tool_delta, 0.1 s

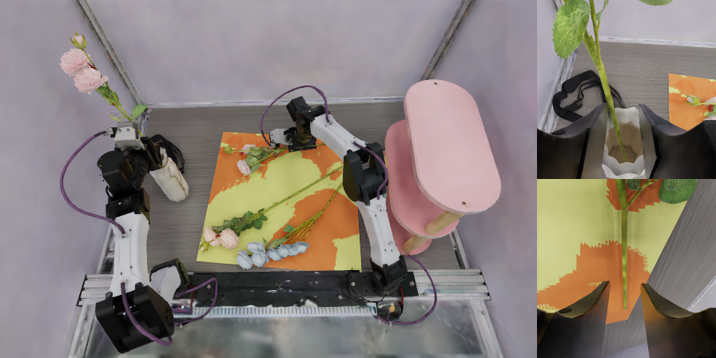R 118 898 658, -10 94 32, -16 -33 93, 33. L -361 683 499, -4 17 99, 100 -4 5, 30. Camera 955, -2 87 49, 100 3 0

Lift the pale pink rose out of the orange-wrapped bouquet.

R504500513500500499496 L500500500
